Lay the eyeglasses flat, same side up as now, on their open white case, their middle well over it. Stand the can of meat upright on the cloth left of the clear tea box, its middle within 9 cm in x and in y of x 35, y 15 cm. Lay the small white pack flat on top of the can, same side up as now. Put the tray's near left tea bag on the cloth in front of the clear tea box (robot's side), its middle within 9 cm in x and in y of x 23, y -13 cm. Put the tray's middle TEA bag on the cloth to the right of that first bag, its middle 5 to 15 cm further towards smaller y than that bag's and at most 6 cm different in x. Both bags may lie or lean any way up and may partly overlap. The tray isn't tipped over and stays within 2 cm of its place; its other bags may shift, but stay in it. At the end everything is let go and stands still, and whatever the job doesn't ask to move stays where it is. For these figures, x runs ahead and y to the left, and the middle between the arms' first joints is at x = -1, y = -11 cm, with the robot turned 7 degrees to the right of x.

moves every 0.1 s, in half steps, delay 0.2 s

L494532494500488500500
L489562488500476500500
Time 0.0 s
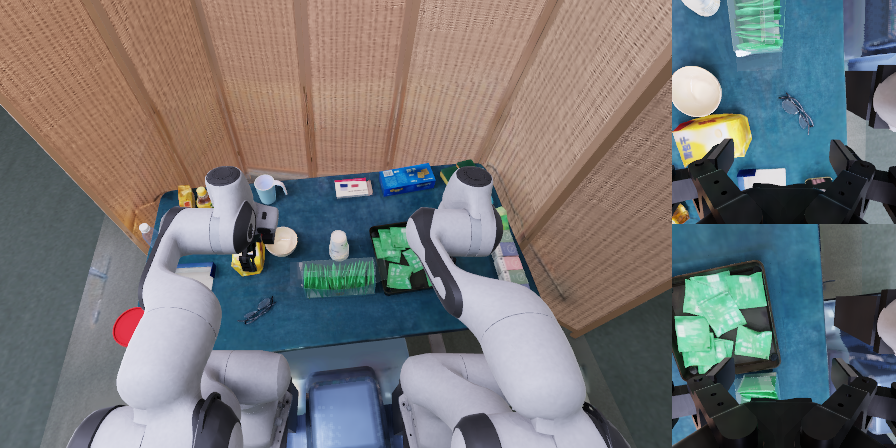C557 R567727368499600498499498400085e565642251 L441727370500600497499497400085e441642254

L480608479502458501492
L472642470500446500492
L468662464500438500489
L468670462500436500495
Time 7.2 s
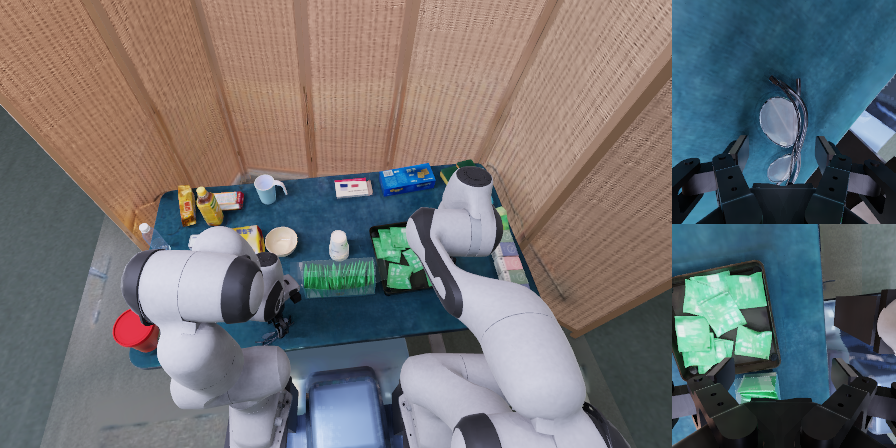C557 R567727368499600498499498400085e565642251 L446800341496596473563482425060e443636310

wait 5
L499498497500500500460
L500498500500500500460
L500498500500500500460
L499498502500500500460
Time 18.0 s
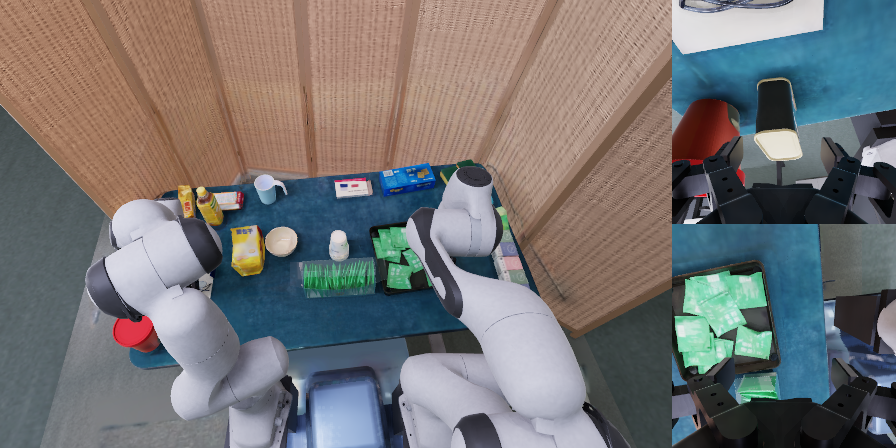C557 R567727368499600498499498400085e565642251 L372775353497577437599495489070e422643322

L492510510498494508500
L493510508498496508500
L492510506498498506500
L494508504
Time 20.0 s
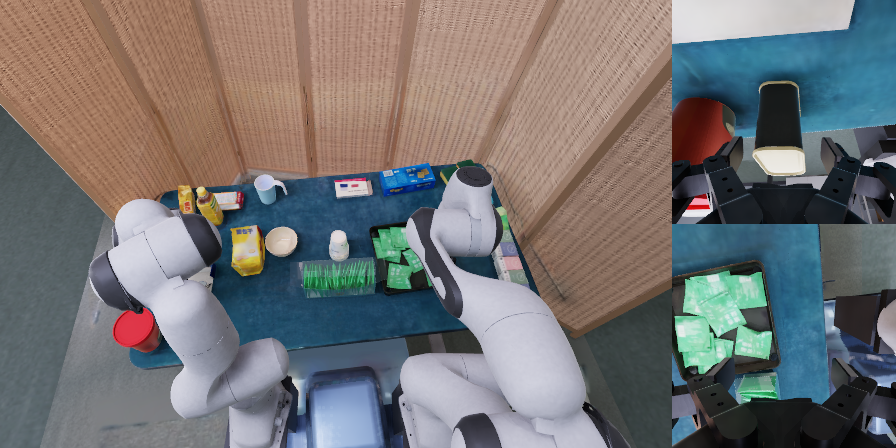C557 R567727368499600498499498400085e565642251 L371783348497576435600499494070e420645326

L497524478
L496524480
L496524480
L495520482
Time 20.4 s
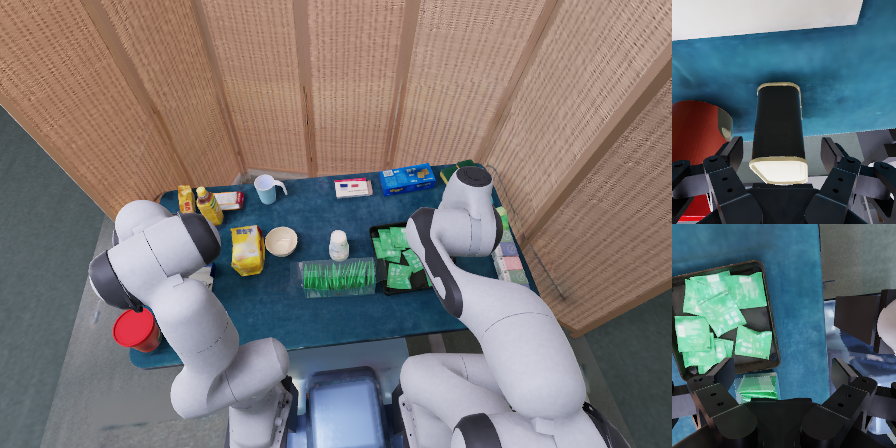C557 R567727368499600498499498400085e565642251 L371786346497576435600499494070e419646327

L497516484
L496512486
L497510491
L497510491
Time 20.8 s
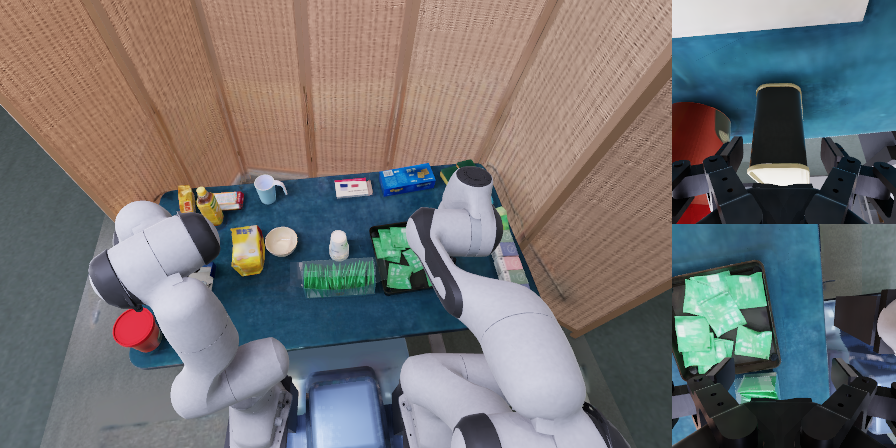C557 R567727368499600498499498400085e565642251 L371788345497576435600499494070e419646328

L497508491
L499508491
L500506494
hold
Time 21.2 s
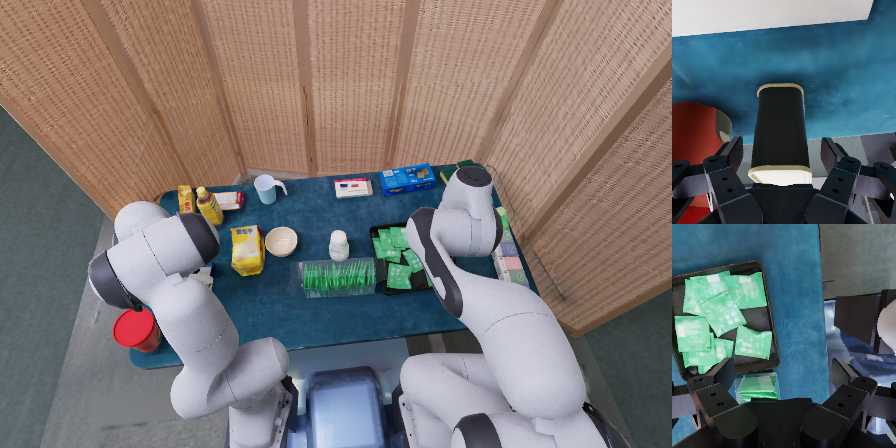C557 R567727368499600498499498400085e565642251 L370788344496576435600500494070e419646327

hold
L503498505
L501498503
hold
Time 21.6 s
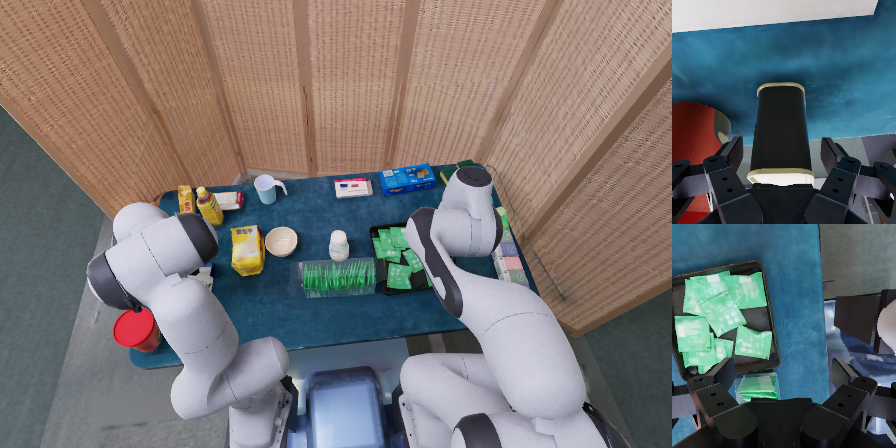C557 R567727368499600498499498400085e565642251 L370789343496576435600500494070e418646327

hold
hold
L500496500500498500460
L499496502500498500460
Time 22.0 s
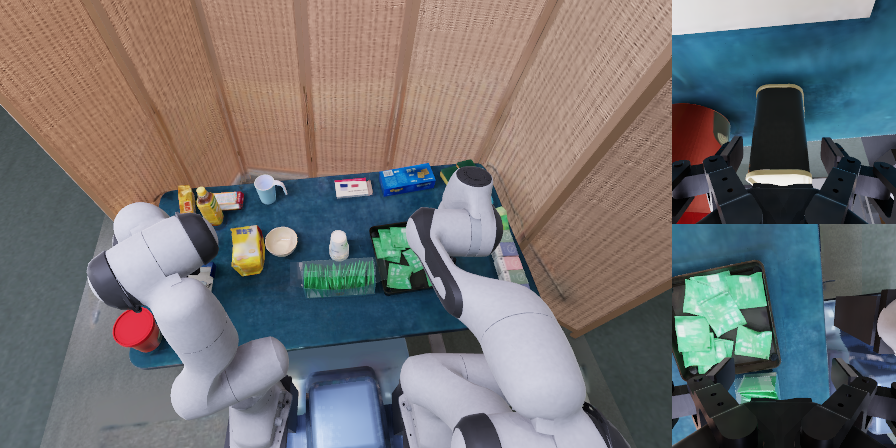C557 R567727368499600498499498400085e565642251 L370789343496576435600500494070e418646327

L499496502500500500460
L499496502500500500460
L499496502500500500460
L499496502500500500460
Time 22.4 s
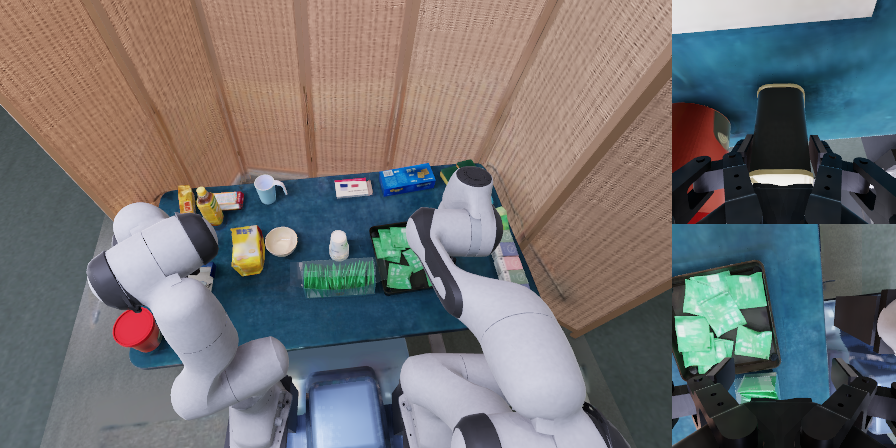C557 R567727368499600498499498400085e565642251 L370789343496576435600500494048e418646327

L499496502500500500460
hold
L506474506
L513450511
L525434519
L538424525
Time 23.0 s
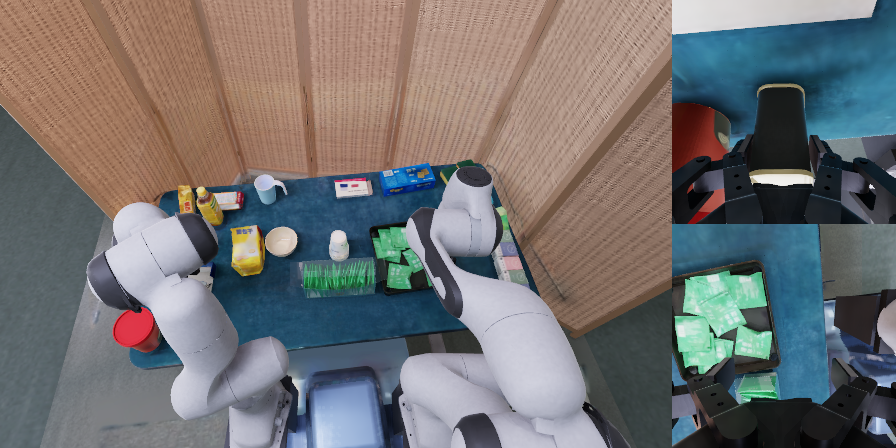C557 R567727368499600498499498400085e565642251 L370789344496576436600500494048e418646327

L536440520
L529460514
L522478503
L518490495497496497490
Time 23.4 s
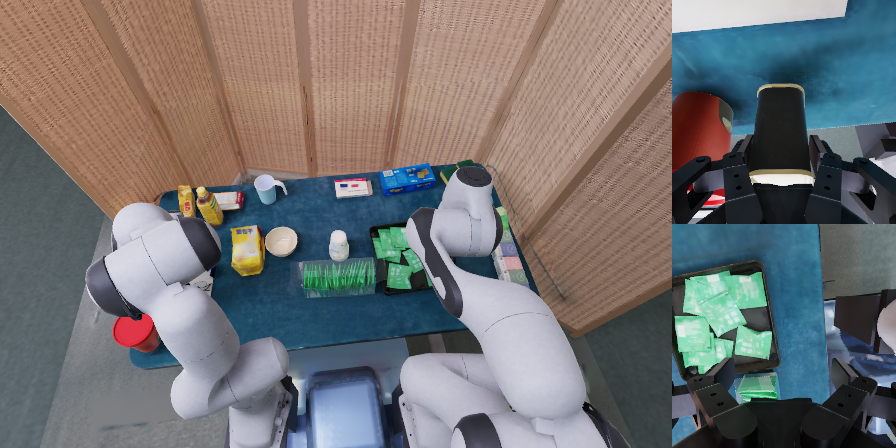C557 R567727368499600498499498400085e565642251 L372781347495577436600501493048e421643323

L517494493495496496490
L516494495497496497490
L514494496
L508496501
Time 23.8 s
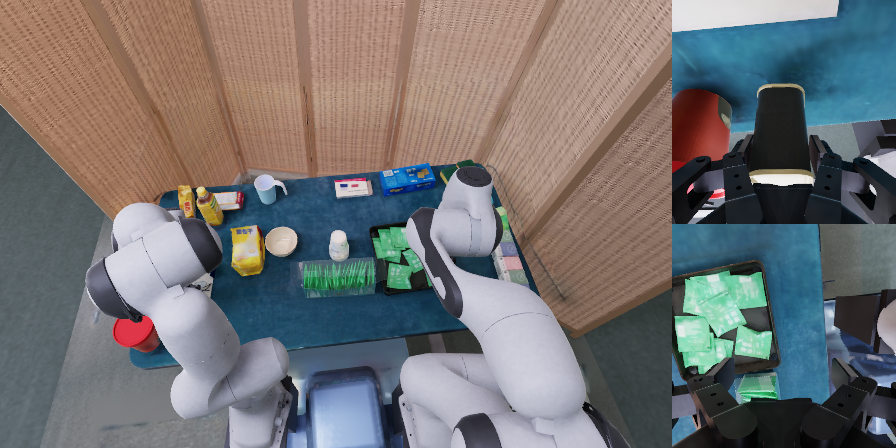C557 R567727368499600498499498400085e565642251 L374779347495577436600501493048e422642322

L504496499
L500496500
L498496499
L496496499
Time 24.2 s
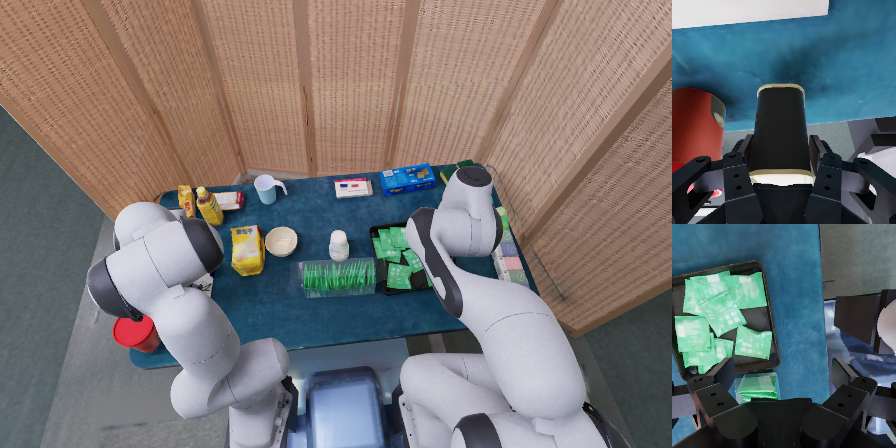C557 R567727368499600498499498400085e565642251 L375779347496576435600500494048e423642322

hold
hold
hold
hold
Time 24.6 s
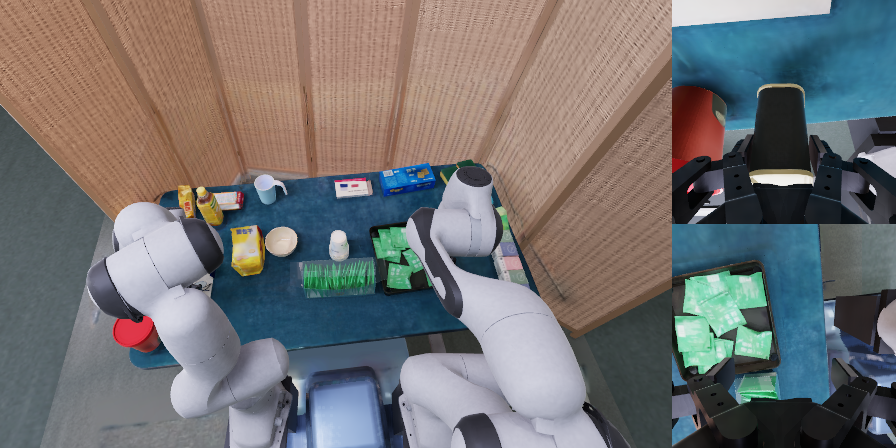C557 R567727368499600498499498400085e565642251 L375779347496576435600500494048e423642321

hold
L528502511
L553504524
L590506540
L615506552
L630506559
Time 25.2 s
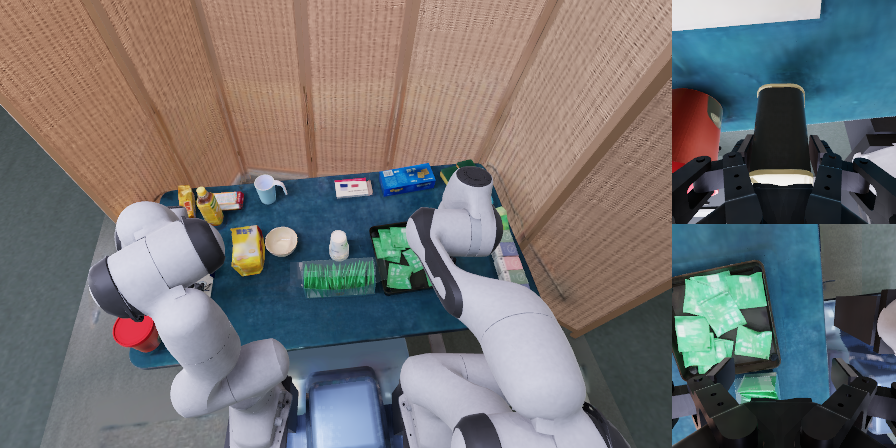C557 R567727368499600498499498400085e565642251 L378779349497576435600499494048e424642322

L632506560
L630506559497500501490
L626506558
L623508561
